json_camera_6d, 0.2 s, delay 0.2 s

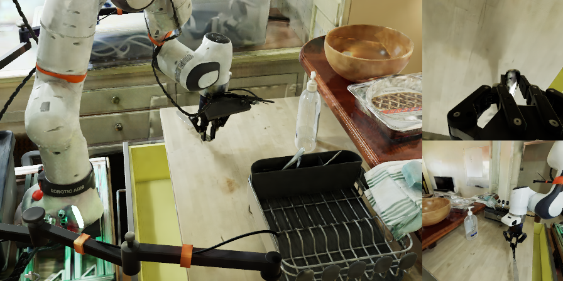R -10 -15 1628, -8 77 64, -90 23 -38, 25. Camera 1007, 0 -82 -58
{"arm": {"position": [-0.010, -0.015, 1.628], "rotation": [0.438, 0.601, -0.669, -0.896, 0.227, -0.382], "gripper": 0.025}}

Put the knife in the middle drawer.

{"arm": {"position": [-0.138, 0.027, 1.570], "rotation": [0.367, 0.409, -0.836, -0.930, 0.148, -0.336], "gripper": 0.000}}
